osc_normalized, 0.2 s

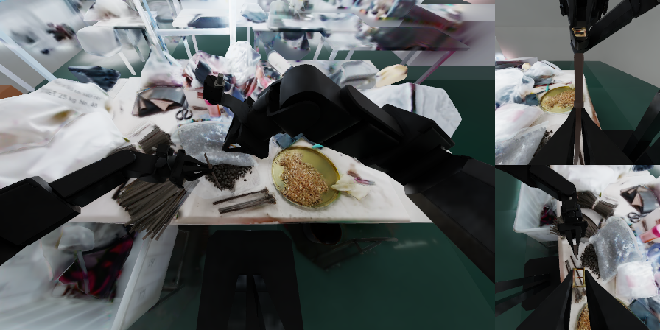R 406 64 394, 9 67 -73, 99 -13 1, 18. L 408 135 275, 0 -100 0, -100 0 0, 8. Base. Camera 216 24 639, 49 -1 -87, 0 -100 1

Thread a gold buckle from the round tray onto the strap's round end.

[-0.023, 0.189, 0.022, -0.003, 0.015, 0.109, 0.77, 0.000, 0.000, 0.000, 0.000, 0.000, 0.000, 1.00, 0.000, 0.000, -0.002]
